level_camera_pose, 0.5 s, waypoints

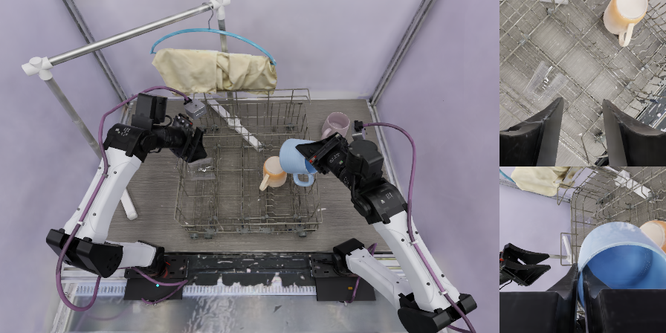R 139 620 416, -44 28 86, 52 85 -1, 6. L -154 671 447, 61 66 44, 67 -14 -73, 45. Camera 970, -1 87 50, 100 1 0
R535655354456528586552585499006 L461668362561566544567486427045

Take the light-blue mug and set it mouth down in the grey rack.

R522642358445503583521597510000 L465659361573540555568463436044
